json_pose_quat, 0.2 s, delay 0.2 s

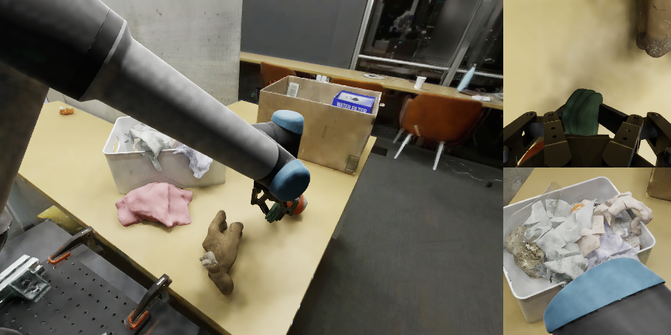R 597 -219 49, -5 -1 -100, -21 98 0, 27. Camera 94 -417 549, 73 41 -54, 53 -85 7
{"arm": {"position": [0.597, -0.219, 0.049], "rotation": [0.025, 0.104, -0.994, 0.004], "gripper": 0.027}}

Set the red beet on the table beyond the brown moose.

{"arm": {"position": [0.596, -0.217, 0.036], "gripper": 0.059}}
